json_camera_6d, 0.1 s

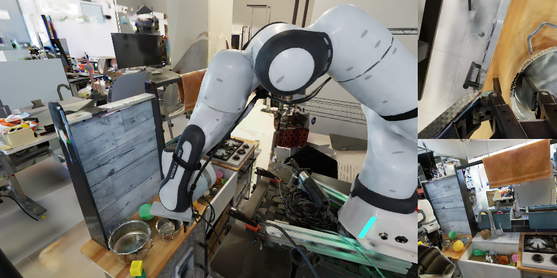R -105 335 789, 0 91 42, -98 -9 19, 28. Camera 669, 0 -90 -44
{"arm": {"position": [-0.105, 0.335, 0.789], "rotation": [-0.208, 0.416, -0.886, -0.978, -0.087, 0.188], "gripper": 0.028}}

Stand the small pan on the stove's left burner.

{"arm": {"position": [-0.105, 0.332, 0.788], "rotation": [-0.208, 0.431, -0.878, -0.978, -0.092, 0.187], "gripper": 0.028}}
